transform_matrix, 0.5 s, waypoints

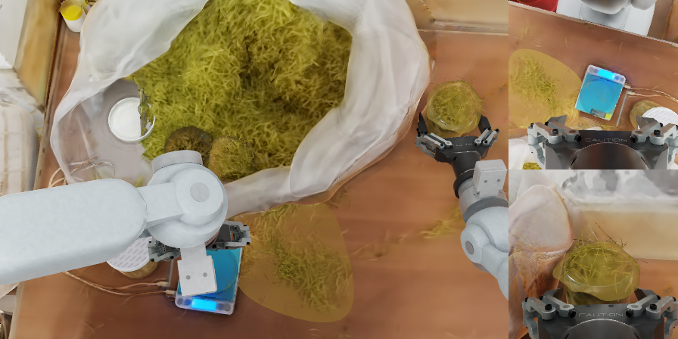R 641 -334 64, 89 15 -44, 17 -99 0, 101. L 313 70 202, 0 0 -100, -27 96 0, 101. Camera 133 -27 1250, 29 3 -96, 10 -100 0
right matrix: 0.431 0.167 0.887 0.641 0.075 -0.986 0.149 -0.334 0.899 0.002 -0.437 0.064; gripper: 0.101
left matrix: -0.963 -0.271 0.002 0.313 -0.271 0.963 0.000 0.070 -0.002 -0.001 -1.000 0.202; gripper: 0.101

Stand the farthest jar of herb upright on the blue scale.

right matrix: 0.431 0.166 0.887 0.646 0.074 -0.986 0.148 -0.333 0.899 0.002 -0.438 0.065; gripper: 0.082
left matrix: -0.963 -0.270 0.002 0.313 -0.270 0.963 0.001 0.070 -0.002 0.000 -1.000 0.202
